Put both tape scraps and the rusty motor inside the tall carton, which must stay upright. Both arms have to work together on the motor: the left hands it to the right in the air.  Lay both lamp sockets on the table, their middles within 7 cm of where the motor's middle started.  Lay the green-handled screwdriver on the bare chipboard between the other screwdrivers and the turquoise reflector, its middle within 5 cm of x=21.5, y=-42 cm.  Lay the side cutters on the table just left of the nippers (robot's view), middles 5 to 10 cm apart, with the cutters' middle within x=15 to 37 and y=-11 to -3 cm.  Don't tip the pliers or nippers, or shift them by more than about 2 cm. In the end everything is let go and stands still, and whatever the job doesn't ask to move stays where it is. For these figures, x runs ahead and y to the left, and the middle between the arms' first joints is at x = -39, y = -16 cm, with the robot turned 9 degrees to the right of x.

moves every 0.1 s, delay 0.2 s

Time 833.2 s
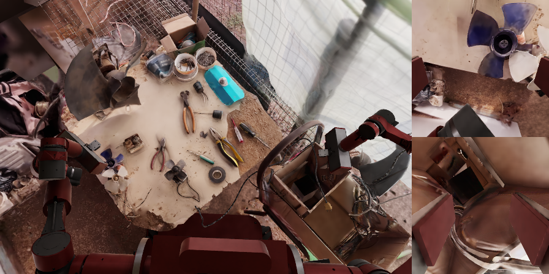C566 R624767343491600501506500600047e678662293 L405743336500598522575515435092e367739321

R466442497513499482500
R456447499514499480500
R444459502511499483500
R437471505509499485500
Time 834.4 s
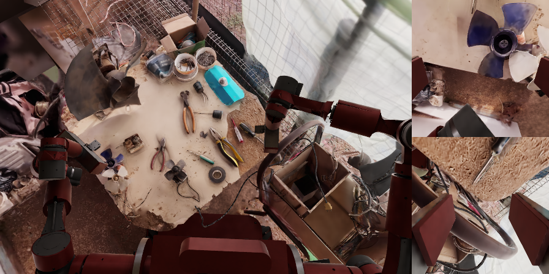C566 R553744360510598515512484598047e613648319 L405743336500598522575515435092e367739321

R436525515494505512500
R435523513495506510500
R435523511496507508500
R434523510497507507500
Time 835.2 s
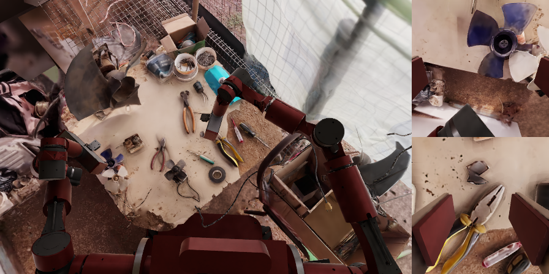C566 R505763373487599505530499595047e580676326 L405743336500598522575515435092e367739321

R493511501
R498503499
hold
hold
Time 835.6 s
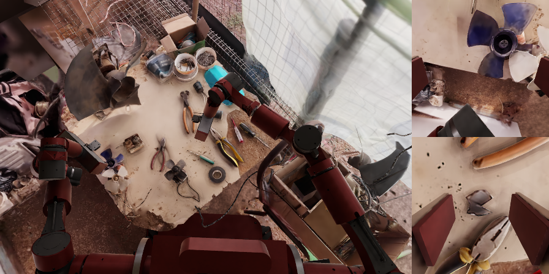C566 R501768374486599505530500595047e572684324 L405743336500598522575515435092e367739321

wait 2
R500510500499500499500
R500520498499499497500
R500520498
R499517499
R499511500
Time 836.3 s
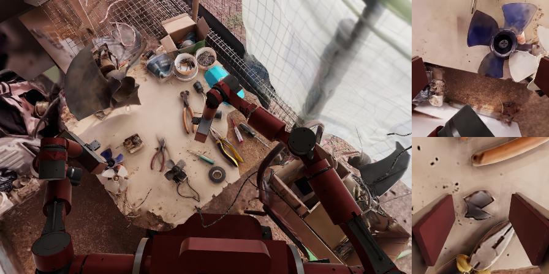C566 R501774373489599504529500596047e570686323 L405743336500598522575515435092e367739321

R500505499
R500502500
hold
hold
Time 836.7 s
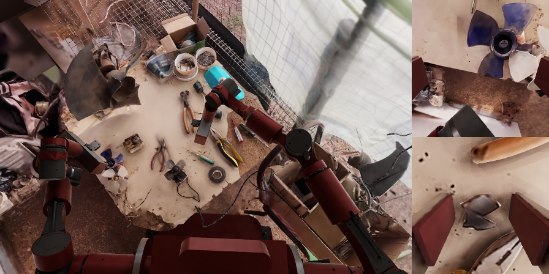C566 R501777373489599504529500596047e569689323 L405743336500598522575515435092e367739321

hold
hold
hold
R500501500
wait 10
R500501499
hold
hold
hold
hold
hold
hold
R500501500
hold
hold
hold
hold
R500500500500500500481
R500500500500500500481
R500500500500500500493
R500500499500500500494
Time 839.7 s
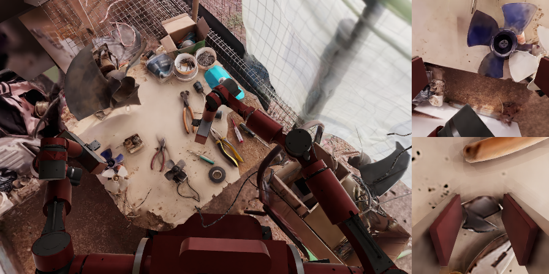C566 R501778375489599505529499596033e569689323 L405743336500598522575515435092e367739321

R500501499499500500494
R500500500499500500504
hold
hold
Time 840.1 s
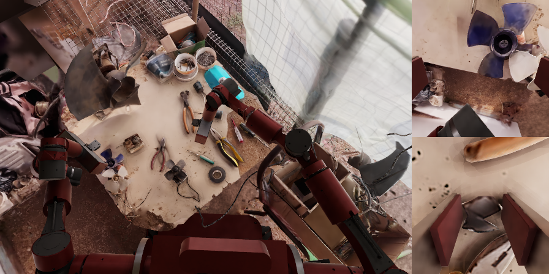C566 R501778374489599504529499596033e569689323 L405743336500598522575515435092e367739321

hold
R501489494500500500506
R502476489
R519468487501495497500
R537466487502492495500
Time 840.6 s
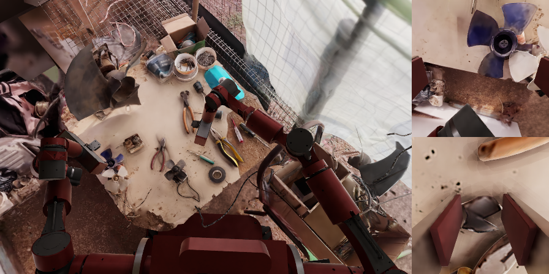C566 R501774371489599503528500596033e573684324 L405743336500598522575515435092e367739321

R551467489503492494500
R561469491504492493500
R563470491504493493500
R565471490503494493500
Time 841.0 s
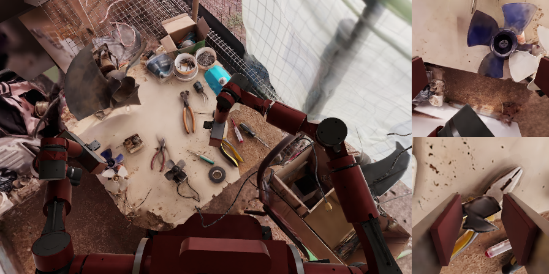C566 R521760365498600506516494599033e590668325 L405743336500598522575515435092e367739321

R563472488503495492500
R563472486504495492500
R563473488504496493500
R563475487503497493500
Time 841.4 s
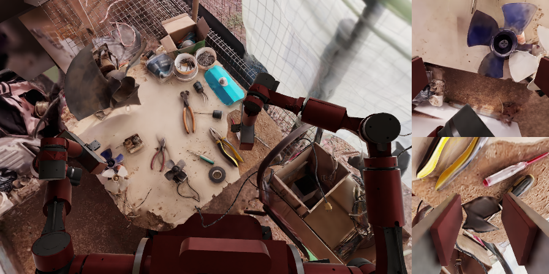C566 R548748358508599510506489599033e610652321 L405743336500598522575515435092e367739321

R565478486503497493500
R564480487503497495500
R566486486501498497500
R567489488
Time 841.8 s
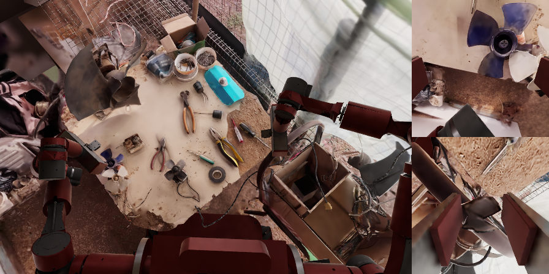C566 R575739350518597515500485599033e630641311 L405743336500598522575515435092e367739321

R567500490498500503500
R567510492497500506500
R562525495494502510500
R555536497492503513500
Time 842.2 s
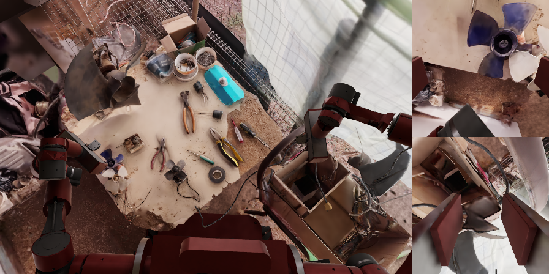C566 R604738345515598513498487599033e655641299 L405743336500598522575515435092e367739321

R545549499492503512500
R535557502493503511500
R517565501494503508500
R504569499496502505500
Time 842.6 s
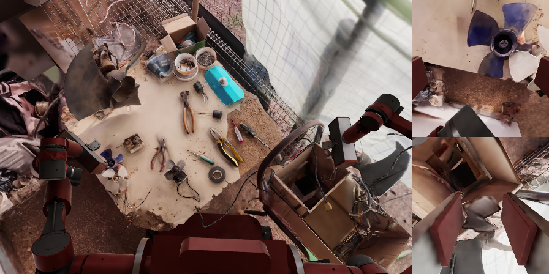C566 R623758344497600503501497600033e676656292 L405743336500598522575515435092e367739321

R488567491498501504500
R478564484500502504500
R476560478499504505500
R476558473497507506500
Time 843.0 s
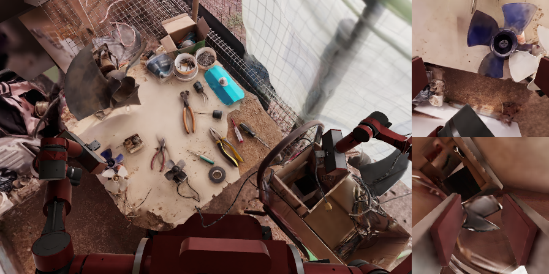C566 R618789341488599501507500600033e678674299 L405743336500598522575515435092e367739321

R485556474494512503500
R493554476491515500500
R498544482491514498500
R502534488492512497500
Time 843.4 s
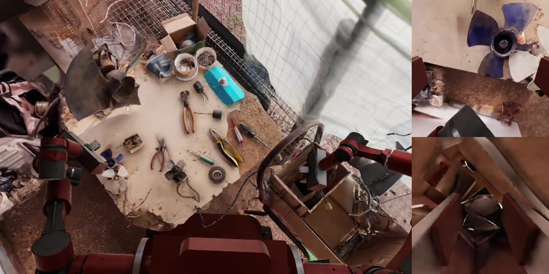C566 R612813330484599494526510596033e675686305 L405743336500598522575515435092e367739321

R502521492494508498500
R502511496497504499500
R501505498499502499514
R500501500499501500512
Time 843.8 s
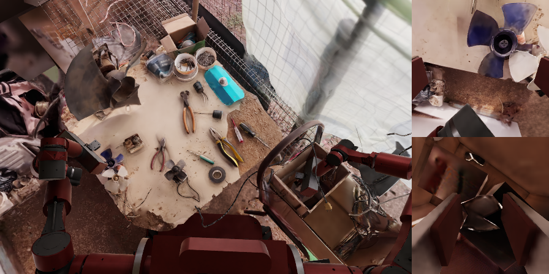C566 R613821328486598489535516592033e672693309 L405743336500598522575515435092e367739321

hold
hold
hold
hold
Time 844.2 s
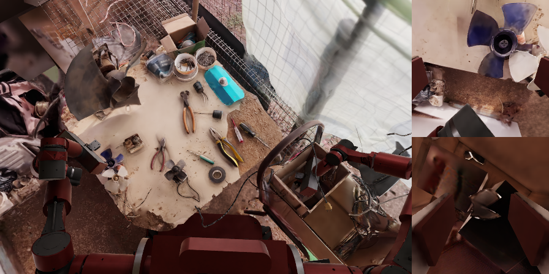C566 R613821328486598488536516592045e672693309 L405743336500598522575515435092e367739321

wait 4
R498493502503496501500
R497485504505493502500
R498468510508488503500
R499455515510483503500
R506447523509485500500
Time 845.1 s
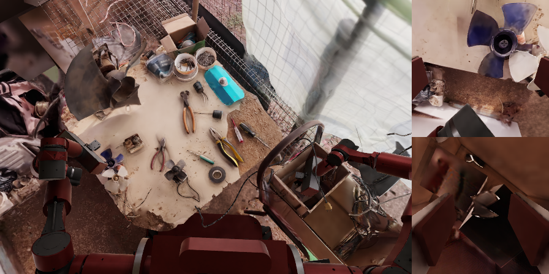C566 R612814329484599493525511596045e674688306 L405743336500598522575515435092e367739321

R514443527507487497500
R521442526504491495495
R526441525501496494495
R522438517501499495500
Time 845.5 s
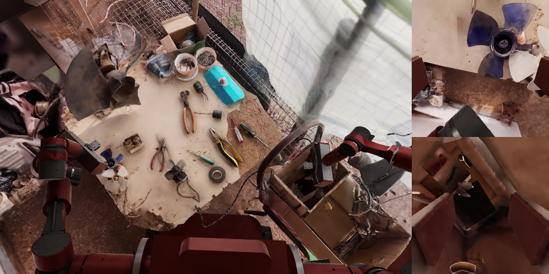C566 R618791339489599500505501600042e677673300 L405743336500598522575515435092e367739321

R516435510501501497500
R501435501502503496494
R488435494504505495494
R472441492507507491500
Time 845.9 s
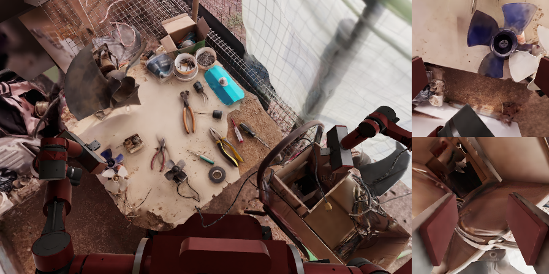C566 R624764343496600501507500600038e676658293 L405743336500598522575515435092e367739321

R459448491509509488500
R448460493508508488500
R442468494508508489500
R436481496505508493500
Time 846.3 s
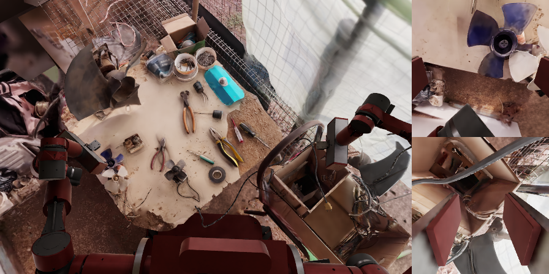C566 R608741341512599511520487597036e660641294 L405743336500598522575515435092e367739321

R433491499503507496500
R433503500501506498500
R434510502499505501500
R434516504498504503500e448520525
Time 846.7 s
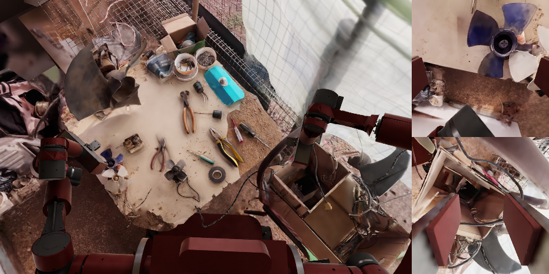C566 R580736341520597514531480593036e632633304 L405743336500598522575515435092e367739321

R434520504497504505500
R434522503496504505500
R436523503495504505500
R436523502495504506500
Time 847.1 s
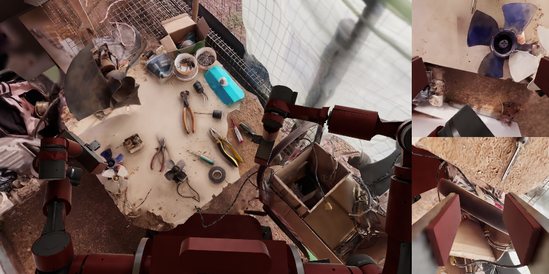C566 R552744344515598509538486591036e610642315 L405743336500598522575515435092e367739321

R435523501496505506500
R436522498496506505500
R435522495496506504500
R447524494497505503500
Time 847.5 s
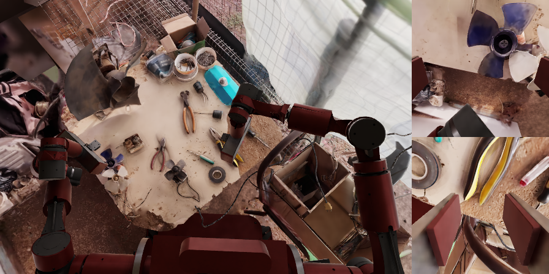C566 R521754346506600501547496588036e588657321 L405743336500598522575515435092e367739321

R457526494498504502500
R474524495
R488520496
R496511499
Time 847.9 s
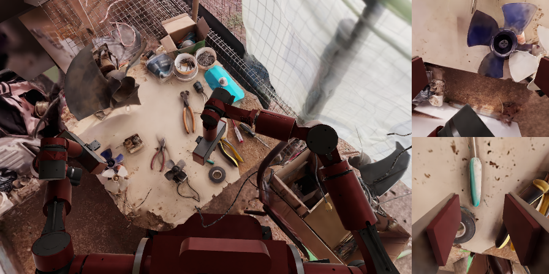C566 R505763344503600498551501586036e575666321 L405743336500598522575515435092e367739321

R499503500
hold
hold
hold
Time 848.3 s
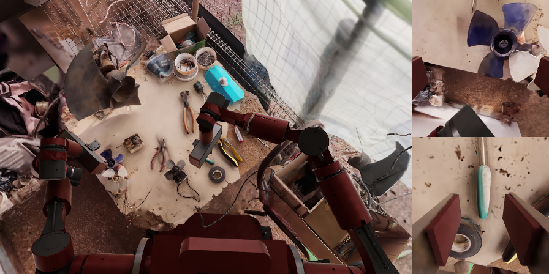C566 R505766344503600497552501586036e573670322 L405743336500598522575515435092e367739321

hold
R500508502
R499517503500502500500
R500521501
R500522500
R500517500
R500512499
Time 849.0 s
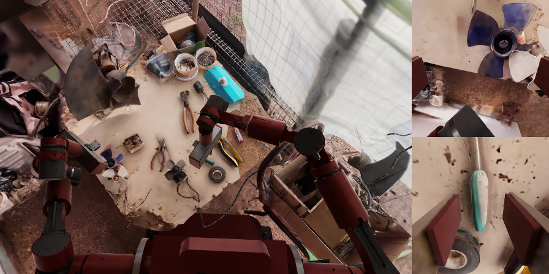C566 R505774345503600498553500585036e572674322 L405743336500598522575515435092e367739321

R500506499500500500464
R500501500500500500464
R500500500500500500487
R500500500500500500487
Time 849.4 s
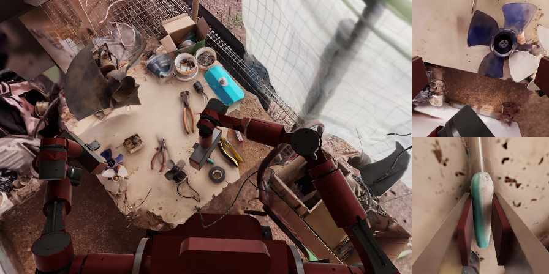C566 R505777345503600498553501585014e572676323 L405743336500598522575515435092e367739321

R500500500500500500486
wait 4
R504490506
R508480511
R521476524501503500490
R532475533501506500490
R541481539501509500490
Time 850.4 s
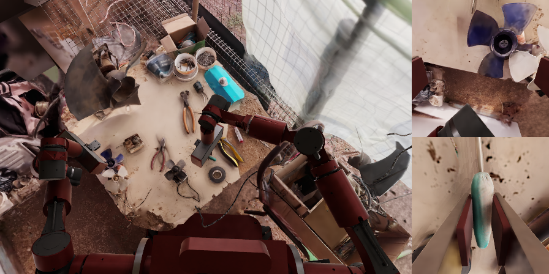C566 R509771350503600498554500584014e576673324 L405743336500598522575515435092e367739321

R545488542501511500490
R549493542500512500490
R550497540500512500490
R551501539500512500490
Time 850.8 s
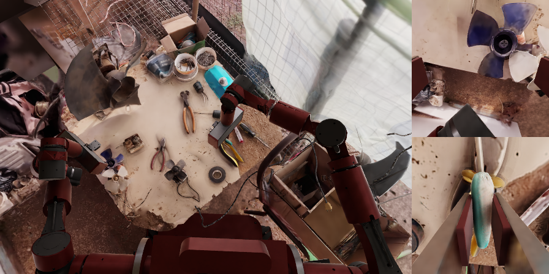C566 R528765367503600499566499575014e589670326 L405743336500598522575515435092e367739321

R551504539500512501490
R547509537499511501490
R543513534498509500490
R530519525499506500490
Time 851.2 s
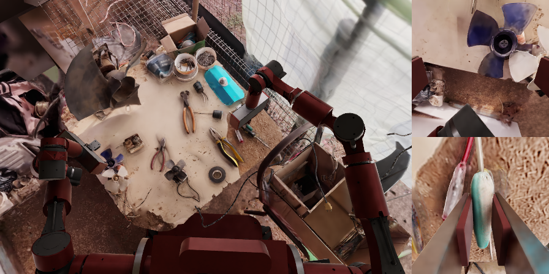C566 R553767385502600498579500561014e600675329 L405743336500598522575515435092e367739321

R519523518500504500490
R510519510
R505514505
R502507502500500500515
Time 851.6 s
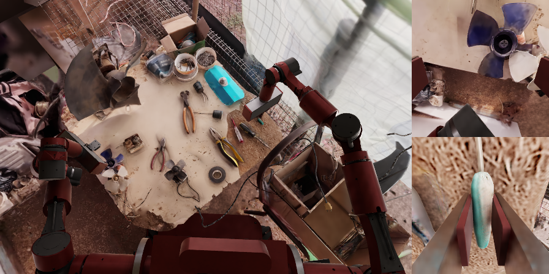C566 R561774391501600497583501556014e602681331 L405743336500598522575515435092e367739321

R501502501500500500515
R499500500500500500505
R500500500
hold
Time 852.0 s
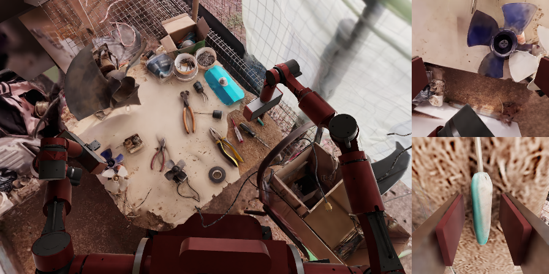C566 R561776392501600497582501557029e602682331 L405743336500598522575515435092e368740321

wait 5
R498487499500503501500 L507508508
R496475498500506503500 L514516516501501499500
R489468495498520510500 L530518521505508494500e500514492
R484468492495533517500 L543516525509514490500e497515489
R481471490492536518507 L541507526509515492491
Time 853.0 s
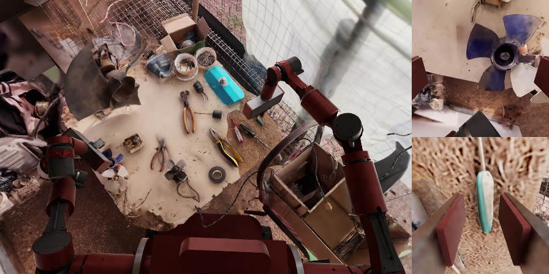C566 R558768390494600496590507543029e607679330 L413748341506597525571514431092e371744320

R481475489490536518507 L537499526508515494491
R480477488487536517513 L524504524505511496500
R479478487484536517511 L512513522503507497500
R479480486482535516513 L504516516501503499500
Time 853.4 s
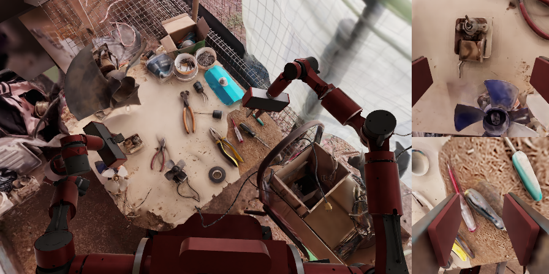C566 R549757386464593494593534485044e622675329 L428750352522592533556516419083e372749317

R478481484480533516511 L499516511
R477481483478532516515 L498509506
R476481482476531516513 L499503501
R475481480474528516516
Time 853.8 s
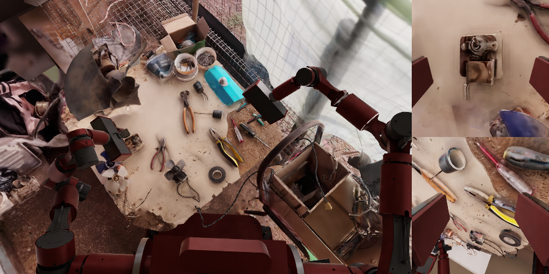C566 R538747379439579494560542432067e634676326 L429756357523592533554516417083e372752315

R474481480472527516513
R471479477470525515511
R470477475470523515509e518526497
R471478475474518513500e515528498
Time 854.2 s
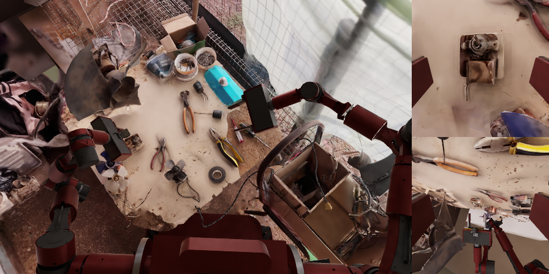C566 R525739371419558496515515402089e644680324 L429756357523592533554516417083e372753314

R474481477478513511500
R480485482485508508500
R486490487492504504500
R493495494496502501500
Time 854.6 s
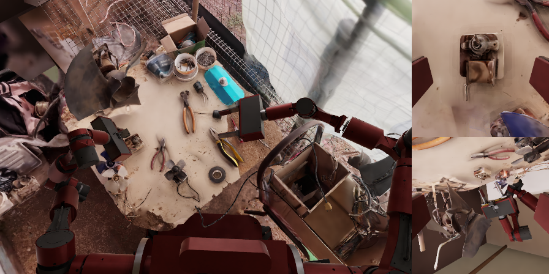C566 R514730362409542499494483402091e647687323 L429756357523592533554516417083e372753314

R498498498e501509500
Re502510500
hold
hold
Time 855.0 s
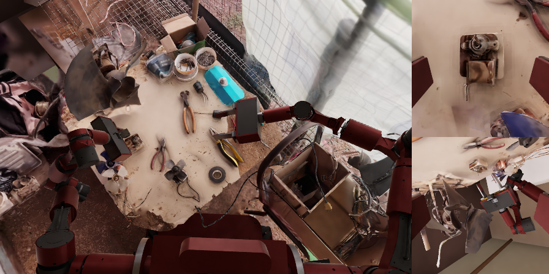C566 R512729360408540499492479403091e647688323 L429756357523592533554516417083e372753314

hold
hold
hold
L503511504499499501500
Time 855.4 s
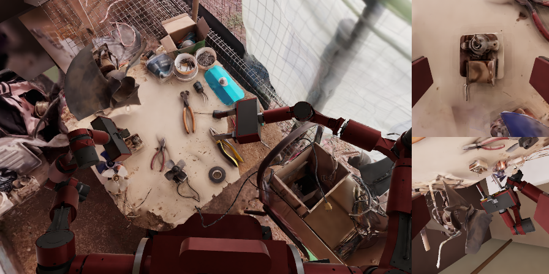C566 R512729360409540499492479403091e648689323 L429756357523592533554516417083e372754314

L506523508497497503500
L506531509498498502500
L505534509
L502526505
L500517502
